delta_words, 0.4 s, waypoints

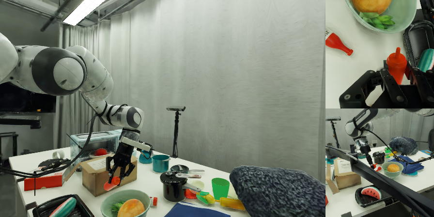R -201 333 667, -21 84 -50, -80 -44 -41, 35. Camera 429, 0 3 100, 100 -1 0

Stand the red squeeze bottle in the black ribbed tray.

R left 55 up 21 near 79 tipnear 24 cw 17 tipright 12 close 35
